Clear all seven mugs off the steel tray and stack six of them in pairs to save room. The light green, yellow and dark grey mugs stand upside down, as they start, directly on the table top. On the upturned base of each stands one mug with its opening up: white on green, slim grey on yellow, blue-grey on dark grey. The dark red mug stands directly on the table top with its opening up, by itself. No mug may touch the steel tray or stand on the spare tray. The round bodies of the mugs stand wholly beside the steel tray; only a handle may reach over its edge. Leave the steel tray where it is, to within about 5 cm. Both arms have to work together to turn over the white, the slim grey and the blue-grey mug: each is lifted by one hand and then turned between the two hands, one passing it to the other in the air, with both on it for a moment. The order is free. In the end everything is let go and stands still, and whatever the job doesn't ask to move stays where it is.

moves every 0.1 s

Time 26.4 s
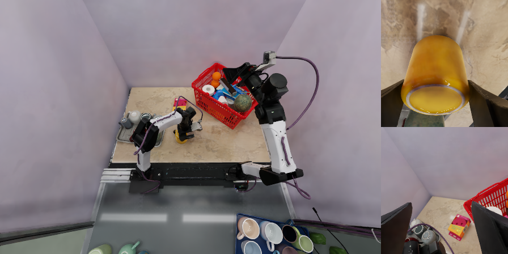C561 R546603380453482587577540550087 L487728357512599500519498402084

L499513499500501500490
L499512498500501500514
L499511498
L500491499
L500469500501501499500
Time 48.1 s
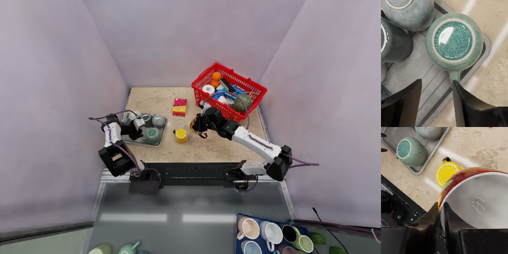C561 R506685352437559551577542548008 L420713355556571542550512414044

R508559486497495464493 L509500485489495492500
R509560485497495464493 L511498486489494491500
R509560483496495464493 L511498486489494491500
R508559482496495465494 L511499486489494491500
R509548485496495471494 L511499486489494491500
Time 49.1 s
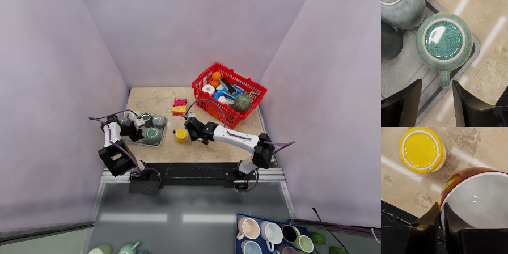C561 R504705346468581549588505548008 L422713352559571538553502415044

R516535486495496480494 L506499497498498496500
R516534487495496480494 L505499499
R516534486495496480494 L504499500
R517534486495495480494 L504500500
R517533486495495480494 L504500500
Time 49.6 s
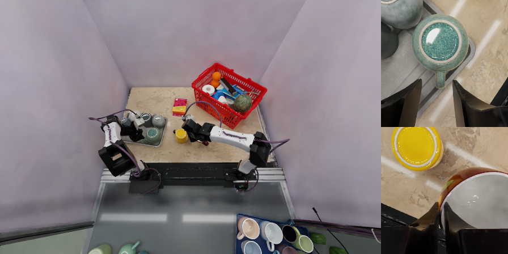C561 R504709345474584548588500548008 L423713351560571538555498417044

R518530487495495482494 L503500501502502500500
R517527488496495483494 L503500501503502500500
R517526488496495484494 L502500501503502500500
R517525489496495484494 L502500501503502500500
R517525489496495484494 L502501500
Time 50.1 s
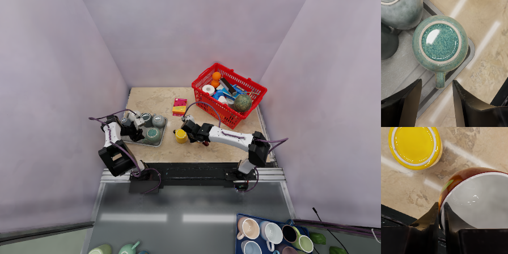C561 R504710345476584548588498548008 L423712351560570538555498417044

R517525489496495484494 L502501500
R516523489496496486494 L501502500
R514517491497496489494 L501503500
R512509495498497493494 L500503500
R509505497499498495494 L500502500
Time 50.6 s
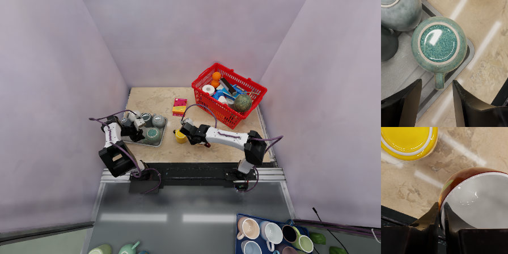C561 R507715342483588545586491551008 L424712351560570538554499416044

R507505498499499497494
R505504499
R503504499
R502503499
R501502500
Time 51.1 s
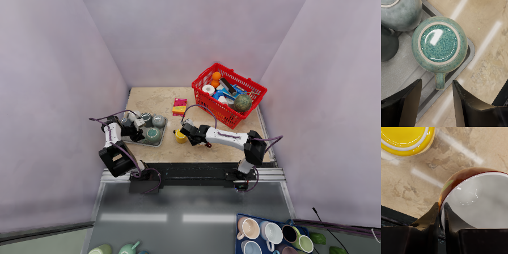C561 R508716342485589544585489552008 L424712351560570539554500416044

hold
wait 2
R499515500496501500494 L501515502
R499530500493500500494 L502530504
R498530499493500500494 L502529504
R496529500494500502494 L501529506
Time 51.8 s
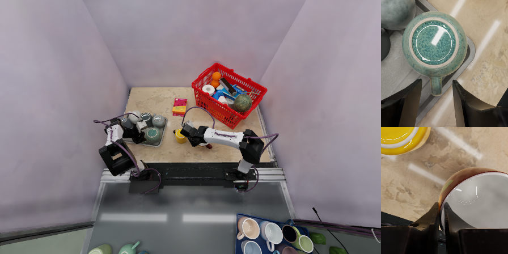C561 R510723342489591540585487551008 L425720350561570537553499415044

R493521501497499504494 L499527508
R491517501498499505494 L499531506
R492518500498499504494 L500533504
R494513499498499503494 L500530504
R495508498498499502494 L501526503499499500500
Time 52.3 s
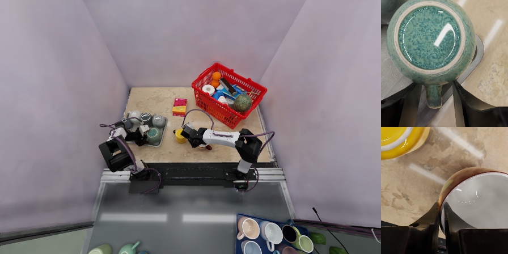C561 R510728342488591540585488551008 L426731351561570538553500415044

R497505497497499502540 L501516501498499499500
R497504496497499501540 L502508499497499499500
R498489497497499502540 L502502499497499499460
R498474497497500502508 L501500499497499499460
R498465497498500503500 L502500497497499498470
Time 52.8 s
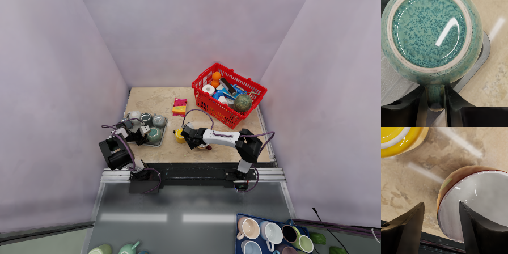C561 R510727342489591540584487552052 L425734351560571538553501415020

R501453497498500504500 L503498498497499497481
R507448496498499504500 L503498498497499498481
R511455494497499502500 L503498498497499498481
R521471492496499501500 L503498498497498497490
R530487489495499500500 L503497497497498497490
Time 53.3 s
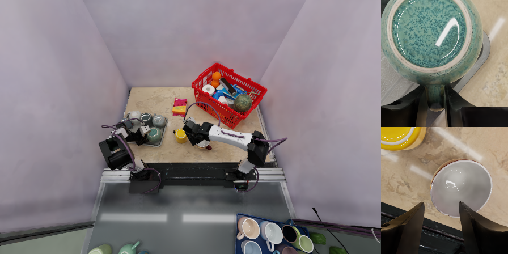C561 R513712343487590542585488552052 L425734351560571538553501415020

R524496490495499500500 L502482496497499497490
R515501490495499501500 L501468495498499498490
R502502491495499501500 L501463495498499498490
R498504492495499501500 L504453495500500498490
R498504492495499502500 L507449496502502499490
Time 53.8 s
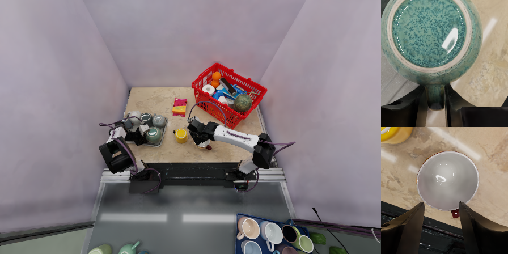C561 R518710343488590543585488551052 L427726348561571534553495415020

R498503493495499502500 L509449494502503499490
R497503493495499502500 L518459486502505499490
R497503492495499502500 L527471479501507498490
R497503493496499502500 L532481475500508498490
R497503494496499501500 L536489473501509499490
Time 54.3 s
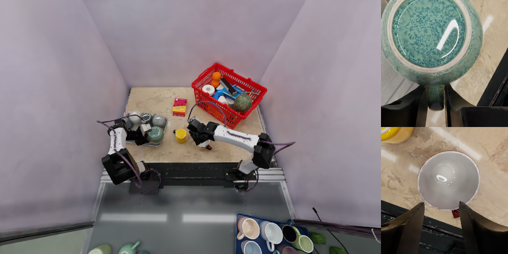C561 R518710343487590542585488551052 L433716343563571531548496412020

R497503494496499501500 L539497472501509499490
R497502495497499501500 L531499479502507499490
R498502496 L527502484502506500490
R499502498 L521504490503504500490
R499501499 L520507493504504500490
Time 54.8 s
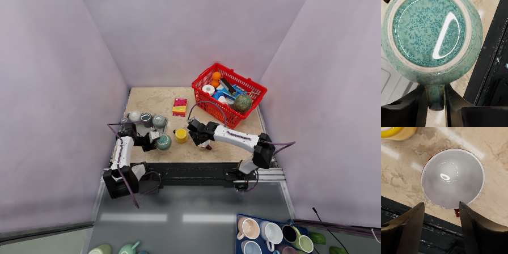C561 R518711341485591540585491552052 L447717331567572521535495406020

L519505496505504500490
L511501504506501500490
L509499507506500500490
R498500501 L507498508506500499490
R497499501 L508498508506501499490
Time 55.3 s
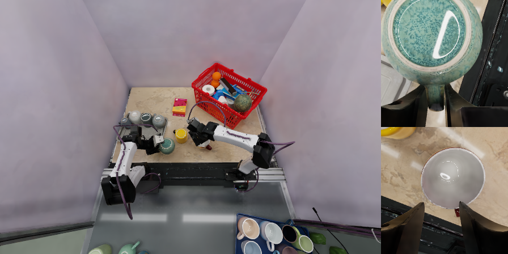C561 R518711341486591539585491552052 L452720327567572517531494405020

R497498501 L509497507506502499490
R497497502 L509497508506501499490
R496496502 L509497508507501498490
R495495502502501502500 L508497508507501498490
R495495502 L506496510507501498490
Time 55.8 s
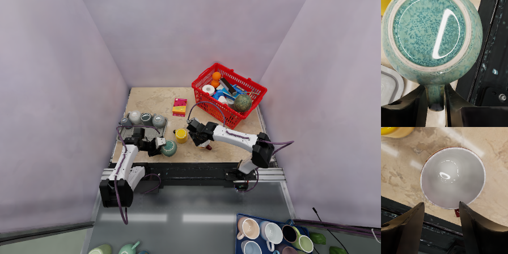C561 R518712341487591538585490552052 L455721324568572515528494404020

R495495502 L505494512507500498490
R496496503 L503494514507500499490
R498497503 L502494514507500499490
R499498502 L502494514507500499490
R499499502 L502494514507500499490
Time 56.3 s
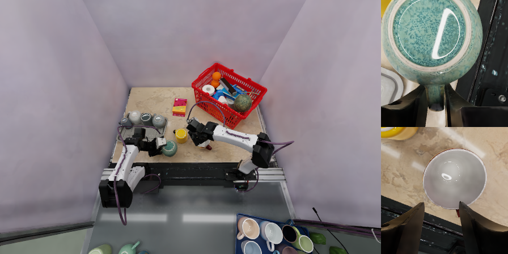C561 R517711341486591539585491552052 L456721325568572515527495404020

R499499502 L502494513506500499490
R499499502 L501495510505500499490
R499499502 L501496507503500499490
L501496504
L501497503
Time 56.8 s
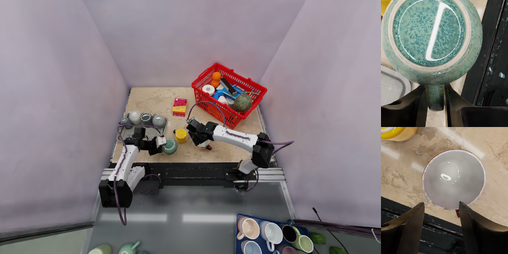C561 R517711341486591540585490551052 L456721327568571518527499404020

L501497502
L501497501
L501497501
L501497501
L501497501
L501497501
L501497501
L501497501
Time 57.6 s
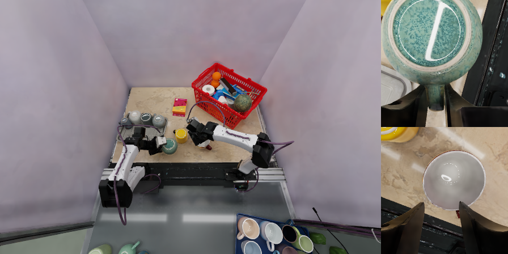C561 R517711342486590540585491551052 L456720328568571519527499404020

L501498500
hold
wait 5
L503511500501500496490
L505522501502501494490
L505533501502501493490
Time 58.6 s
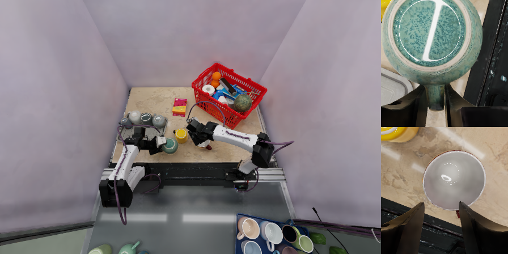C561 R517711342486590540585491551052 L457721328571568519527499404020

L502542498501500495490
L500538498502500497490
L499533499503500499490
L500526499503501499490
L500524498
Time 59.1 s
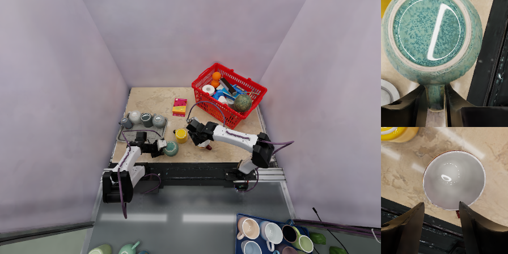C561 R517711342486590540585491551052 L457733327573566518528496404020

L500519495500501499490
L499514493
L499510492499500500525
L499509490498500501525
L494497490496493502522
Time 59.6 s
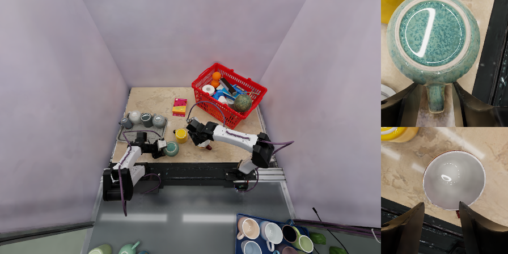C561 R517711342486590540585491551052 L458733328575563519527498404043

L484489490492485507500
L477480489489477509500
L472477490486472509500
L468482497484468510500
L465488504483466510500
